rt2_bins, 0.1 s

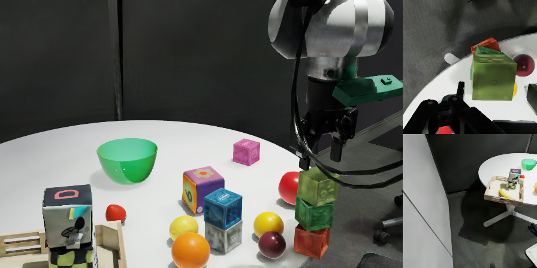R 300 -358 181, 1 1 -100, 48 88 1, 76. Camera 56 496 568, 47 -81 -36, -86 -51 0

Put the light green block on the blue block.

0 128 128 120 128 128 128 34
